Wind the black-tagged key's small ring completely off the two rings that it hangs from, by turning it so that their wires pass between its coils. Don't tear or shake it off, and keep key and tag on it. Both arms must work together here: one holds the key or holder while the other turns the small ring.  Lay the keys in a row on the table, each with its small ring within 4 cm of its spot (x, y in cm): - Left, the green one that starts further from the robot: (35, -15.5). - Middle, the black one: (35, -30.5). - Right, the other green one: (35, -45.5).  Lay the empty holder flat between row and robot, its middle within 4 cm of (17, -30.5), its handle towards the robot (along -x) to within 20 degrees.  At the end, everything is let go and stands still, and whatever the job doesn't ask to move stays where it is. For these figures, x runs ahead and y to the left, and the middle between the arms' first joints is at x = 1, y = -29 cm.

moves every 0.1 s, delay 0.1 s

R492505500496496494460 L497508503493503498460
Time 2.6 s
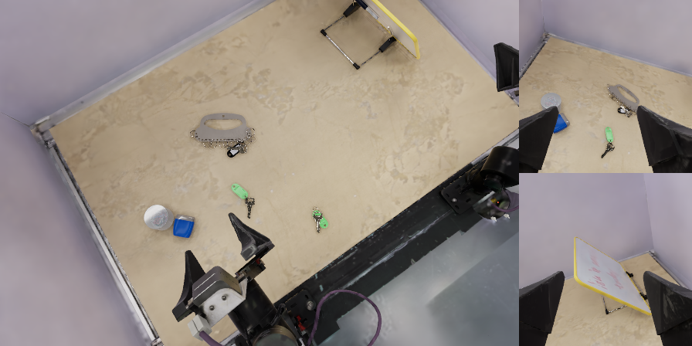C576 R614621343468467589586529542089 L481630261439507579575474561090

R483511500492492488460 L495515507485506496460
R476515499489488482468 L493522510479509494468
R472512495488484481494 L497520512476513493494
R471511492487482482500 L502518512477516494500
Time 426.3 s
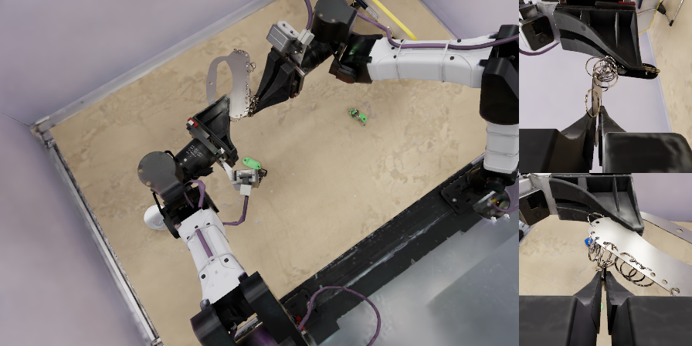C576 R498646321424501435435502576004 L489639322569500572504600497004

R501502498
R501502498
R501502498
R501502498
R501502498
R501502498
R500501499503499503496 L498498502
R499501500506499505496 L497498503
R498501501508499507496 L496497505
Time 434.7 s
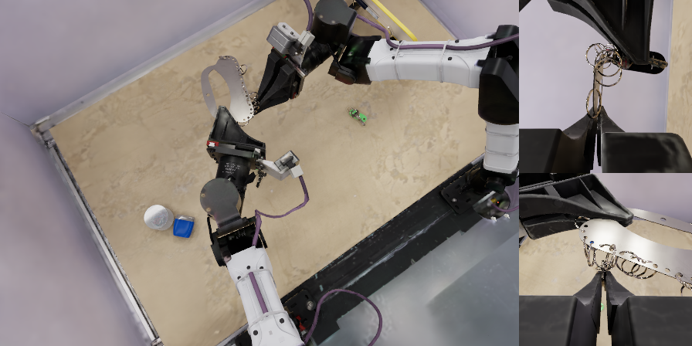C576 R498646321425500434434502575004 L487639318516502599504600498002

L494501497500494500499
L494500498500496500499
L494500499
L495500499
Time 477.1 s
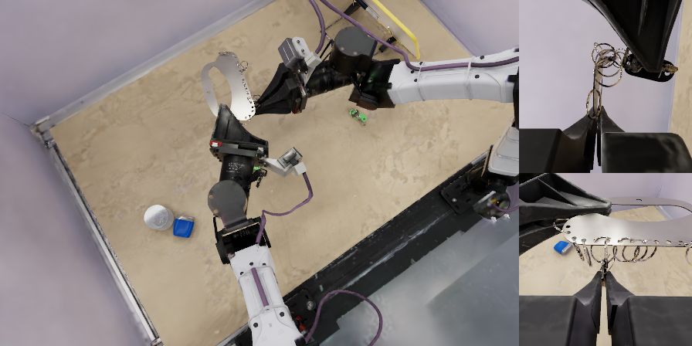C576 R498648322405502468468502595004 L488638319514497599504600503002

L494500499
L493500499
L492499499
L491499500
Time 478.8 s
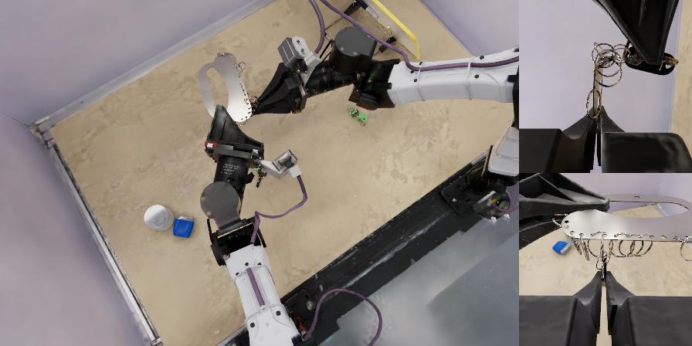C576 R497648322405502469469502595004 L486638319517497599504600503002

L496499500
L496499500
L497499500
L497500500
L497500500
L497500500
L497499500
L497499500
L498499500
L498500500
L498499500
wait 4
R500500499500503500496 L500500500
R500500499500507500496 L501501501
R500500500500511500496 L503501502
R501501500500514500496 L505502503
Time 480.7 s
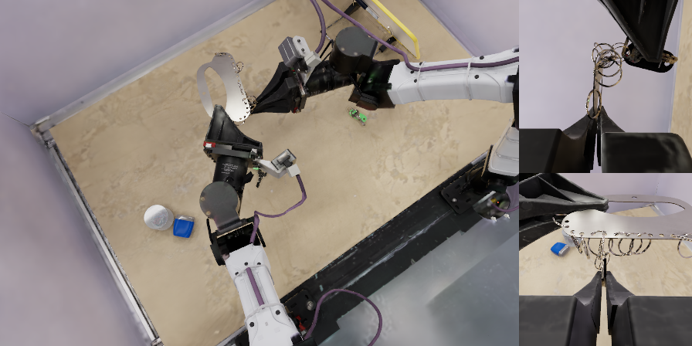C576 R497648323405501470470501595004 L485638319515497599505600503002

R501500500500515500496 L506502503
R501500500500515500496 L507501503
R500499500500515500496 L508501503
R500498500500515500496 L509501503
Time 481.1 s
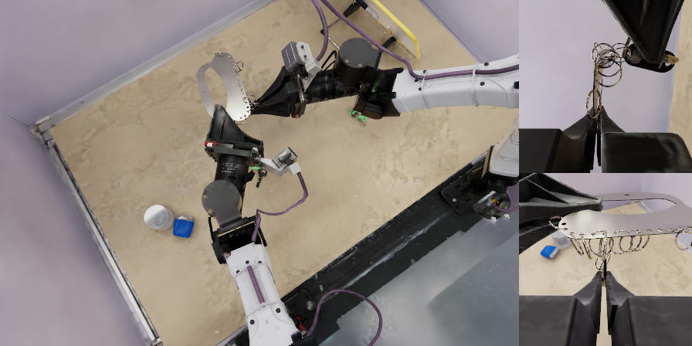C576 R497649323402502483483501598004 L486639320514497599505600502002

R500497500501516500496 L510501504
R501497500501516500496 L511502504
R501497500501516501496 L512502503500503501499
R502497502501517501496 L513501503500504501499
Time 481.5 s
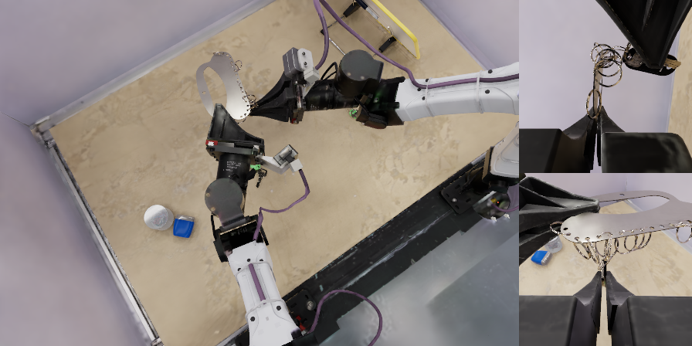C576 R497649323400503495495501600004 L485639320511497599505600502002

R502497502501517501496 L512501502500504501499
R502497502501517500496 L512501502500504501499
R502497502501517500496 L512501502500505501499
R503497501501517500496 L513501502500505501499
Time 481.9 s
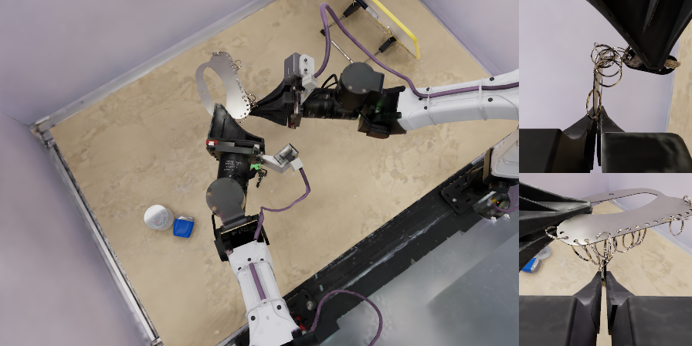C576 R497649323400502508508501600004 L485639320510497599505600503002

R504497500501513500496 L513501502500505501499
R504497500501509500496 L512501502500505501499
R503497499500505500496 L511501501500505501499
R503497499500504501496 L510502501500505501499
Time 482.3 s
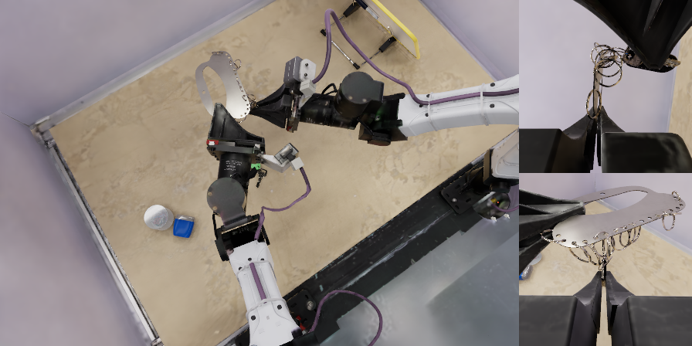C576 R497649323402503517517500599004 L485639320510497599504600503002

R502497498500503500496 L509502501499505500499
R502497497501503500496 L509502501499504500499
R502497497 L507501500499503500499
R501497497 L506502500499503500499
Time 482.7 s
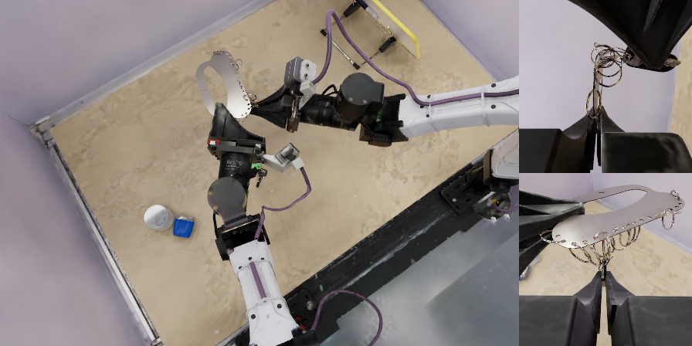C576 R497649324402503519519500598004 L486639321510497599504600503002

R500497498 L505502500
R499497498 L504502500
R499497498 L504501500
R499497498 L504502500
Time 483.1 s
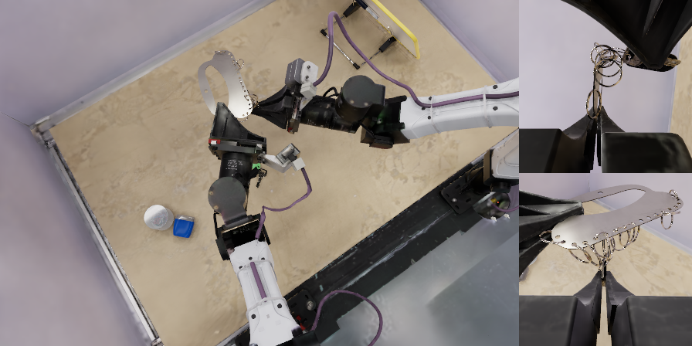C576 R498649324402503521521500598004 L486639321511497599504600503002

R499497498 L503502500
R499497498 L503501500
R499497498 L503502499
R499498499 L502502500
R499498499 L502501500
R499498499 L502501500
R499498499 L502502500
R499498499 L502501500
R499498499 L502501499
R499498499 L502501499
R499498499 L502501499
R499498499 L501501500
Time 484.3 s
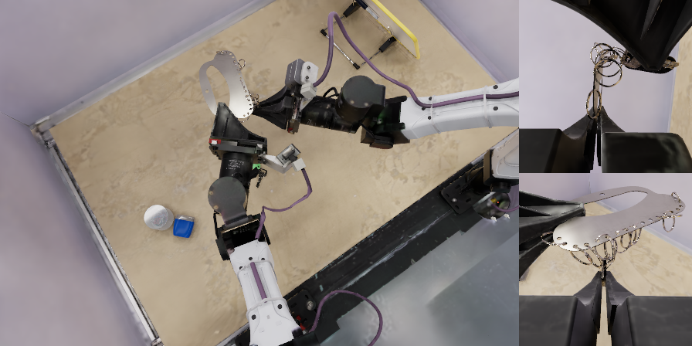C576 R498649323402503521521499598004 L487639321512497599504600503002

R499498500
R499498500
R499498500
R499498500 L502502500
R499498500 L503502500
R499498500 L504503500
R499498500 L504503500
R499498500 L505503500
R499498500 L505504499
R499498500 L505504499
R499498500 L505504499
R500498500 L505504499
R500498500 L505504499
R499498500 L505504499
L504504499
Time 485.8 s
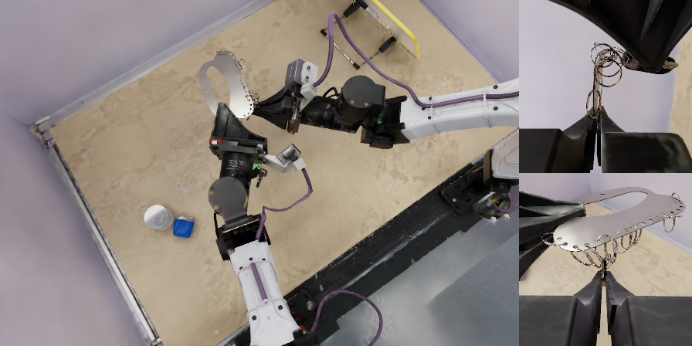C576 R498649323402503521521499598004 L487639321512497599504600503002

L504504499
L504504500
L504504500
L503504500
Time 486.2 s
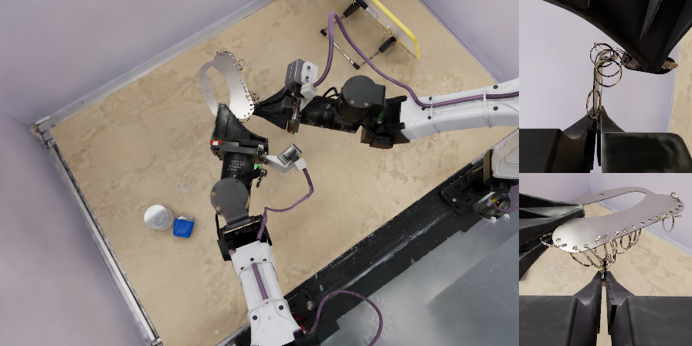C576 R498649323402503521521499598004 L487639320511496599504600503002

L503504501
L503504501
L503503501
L503503501
L503504501
L503504501
L503504501
L501504500
L499504500
L497504499
L495504499
L493504499
L492504498
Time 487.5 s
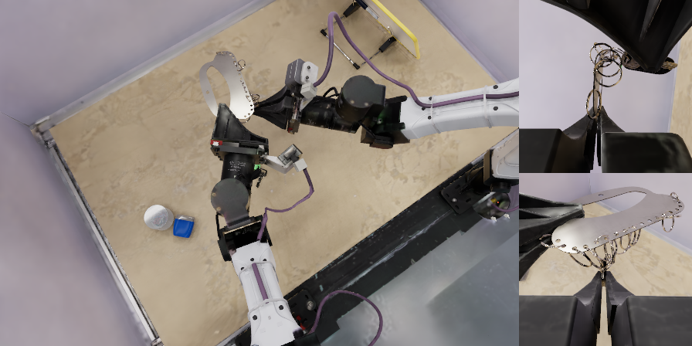C576 R498649323402503521521499598004 L487639320511496599504600503002

L490504498
L488504498
L486504498
R500499502 L485505498
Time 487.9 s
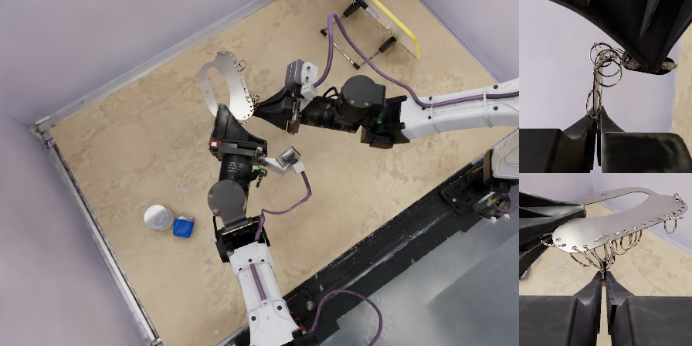C576 R498648323402503519519499598004 L487639320513496599503600504002

R501500502 L484505498
R501501503 L484506499
R501501503 L484506499498497498499
R501501503 L483506499498497498499
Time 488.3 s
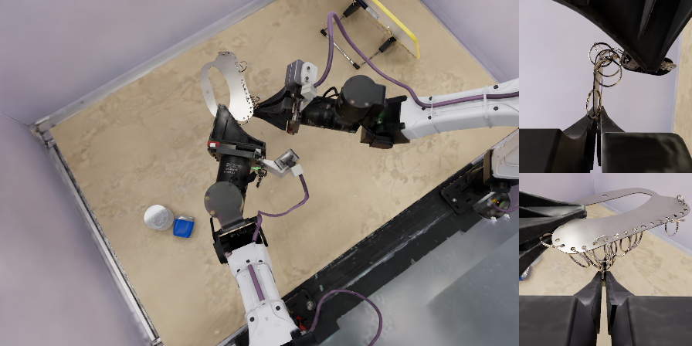C576 R497648322402502519519499598004 L487639319516495599503600504002

R501501503 L483506499498497498499
R501501504 L483506499498496498499
R501501504 L485506500498496498499
R501501504 L486506501498495498499
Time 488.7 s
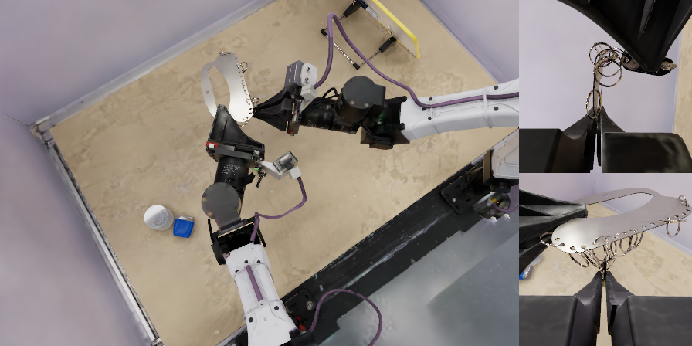C576 R497648322402502518518499598004 L487638319518495598503600504002

R501501504 L487506501498495498499
R501501504 L488505501498495498499
R501501504 L489504501498495499499
R501501504 L490503501498495499499
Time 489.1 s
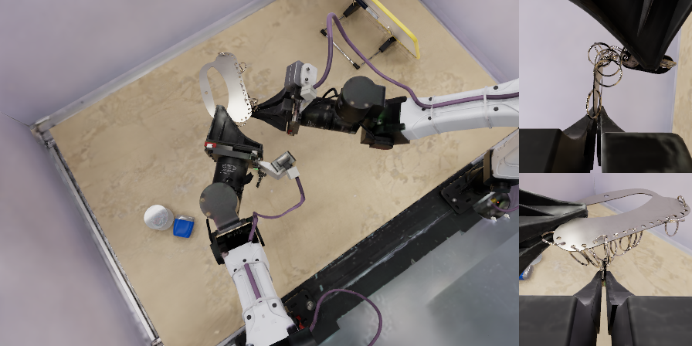C576 R497648322402503519518499598004 L486639319518495598504600504002

R501501503 L492503501499496500499
R501500503 L493503501499496500499
R501500503 L494502500499497500499
L495501500
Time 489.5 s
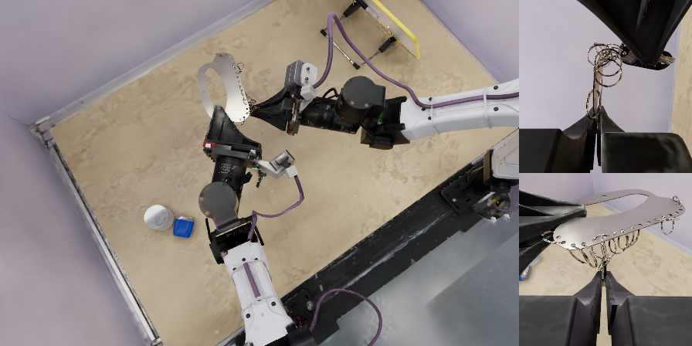C576 R497648322402503519519499598004 L485640319517496598504600504002

L496500500
L497500500
L498499500
L499498500
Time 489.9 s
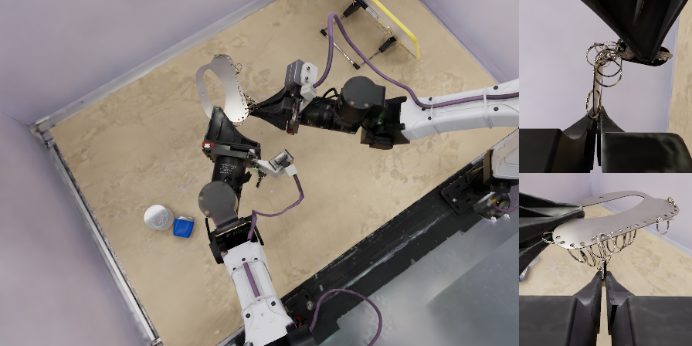C576 R497648323402503520520499598004 L484640319515497599505600503002

L499498499
L499498499
L499497500
L500497500
L500498500
L500498500
L500498500
L500498500
L500498500
R500501498499494500496
R500501498499489500496
R500501497500485500496
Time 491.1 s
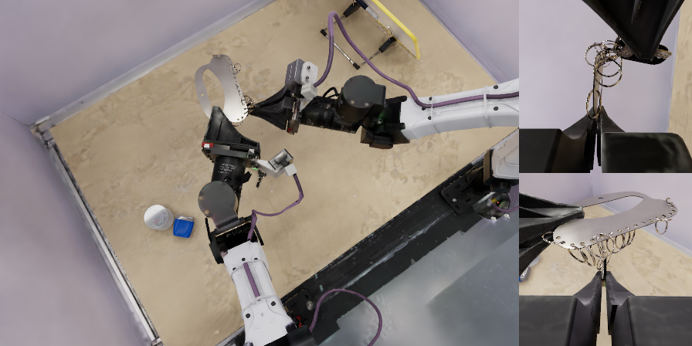C576 R497648323402502519519500598004 L484640319515497599505600502002

R500502497500483500496
R500502496500482500496 L501500500
R499502495500482500496
R498503494500481499496
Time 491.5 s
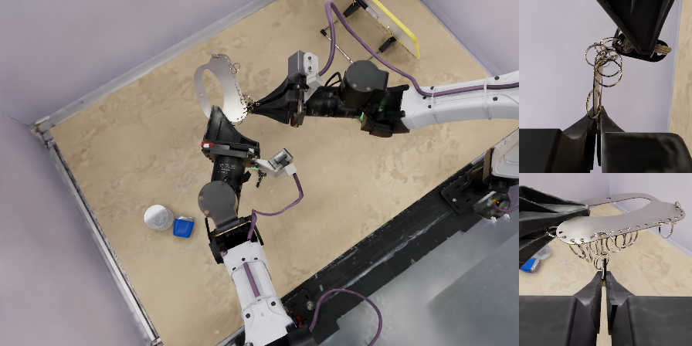C576 R498647323400501504504500600004 L484640320514497599504600503002

R497504494500481498496
R497503493500480498496
R498503493500480498496
R499502494500480498496
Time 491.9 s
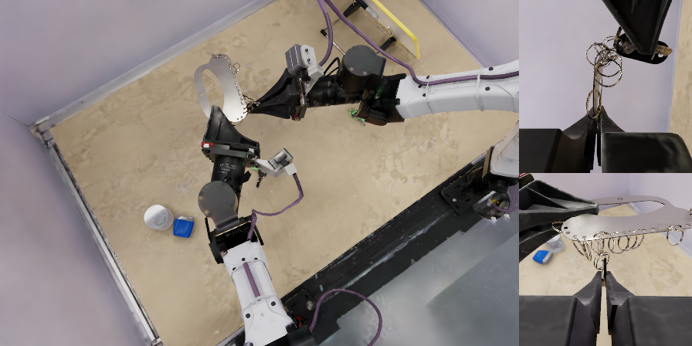C576 R498648323401501488488500599004 L484640320514497599504600503002

R499501493500480498496 L502501500
R500501493499480498496
R500501493499480498496 L502502500
R501502493499480498496 L502503500
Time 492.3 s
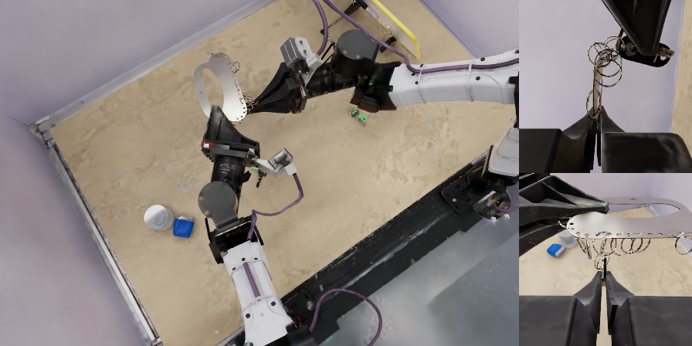C576 R497648323404500471471500596004 L484639320514496599504600504002

R501502493499479498496 L501503500
R501502493499479498496 L501504500
R502501493499479498496 L501504500
R503501493499485498496 L501503500
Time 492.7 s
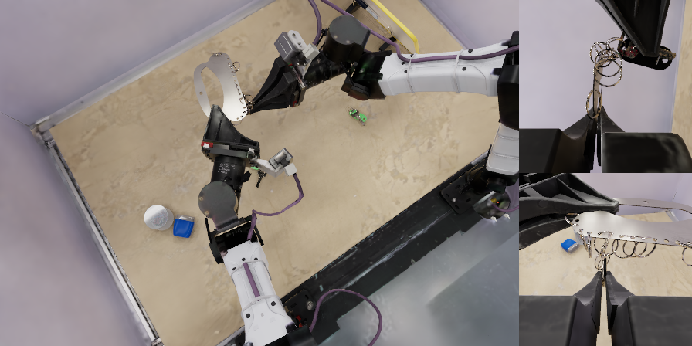C576 R497648323410500457457500590004 L484639320514496599504600504002

R503500494499490498496 L501504500
R503500494499494498496 L501504500
R502500495499495498496 L501504500
R502500495499495498496 L500504500
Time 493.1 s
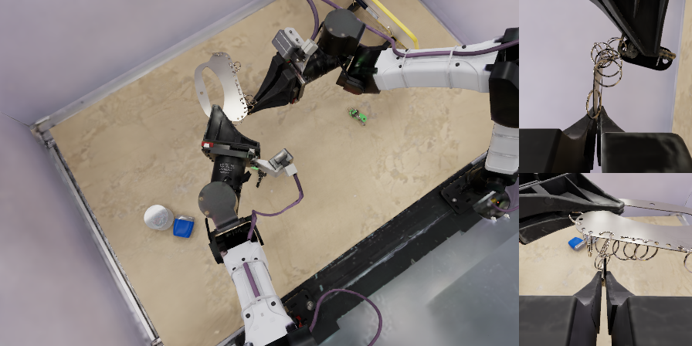C576 R497648323414500448448500586004 L484639320515495599504600504002

R502501495499496498496 L500503500
R501501495499496498496 L500503500
R501501496499498498496 L500503500
R501501497 L500503500
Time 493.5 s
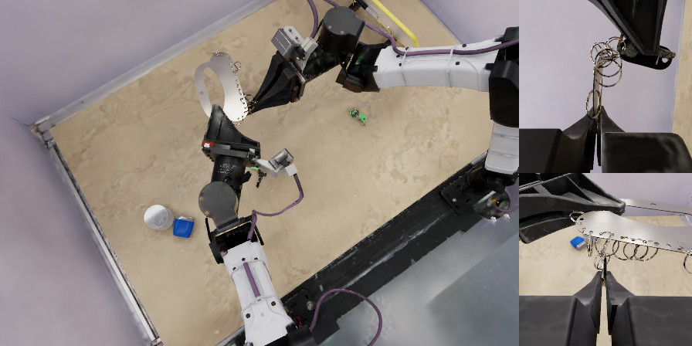C576 R497648323415500447447501585004 L484639320515495599504600504002

R501501497 L499503500
R501500498 L499503500
R500499498 L499503500
R500499498 L499503499
R500499498 L498503499
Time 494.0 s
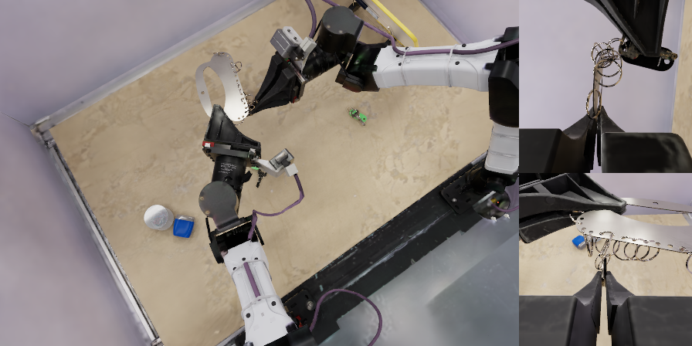C576 R497648323416501446446502584004 L485639320515496599504600504002

L499502500
R500498498 L499502500
R500498499 L499501500
R500498499 L499502500
R500498499 L499502500
R500498499 L499502500
L499501500
R500498499
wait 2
L498502500
L497502500
L496503500
L495503501
L495503501
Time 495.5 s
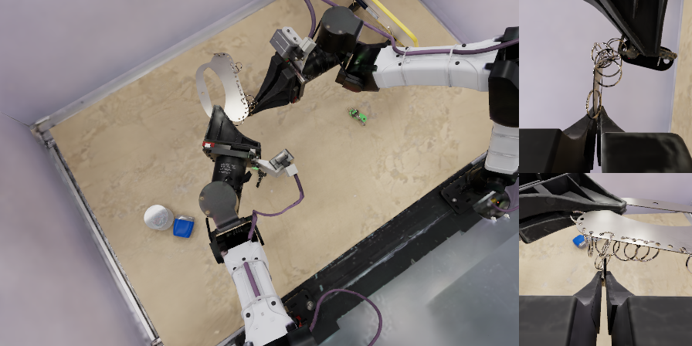C576 R498648323416501446446503584004 L485640320515496599504600504002

L494502501
L494501500
L493501500
L493501500
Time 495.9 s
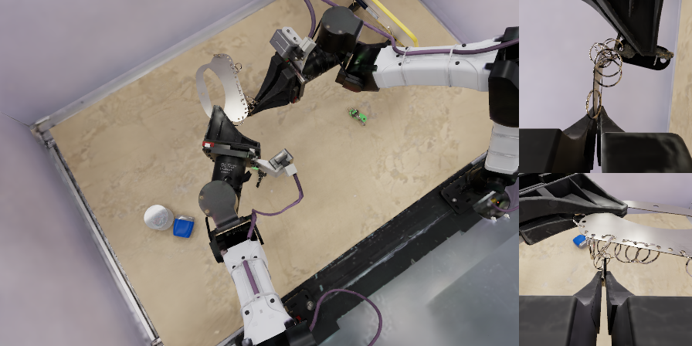C576 R498648323416501446446503584004 L484641320515496599504600503002

L492502500
L492501500
L493501500
L493501500
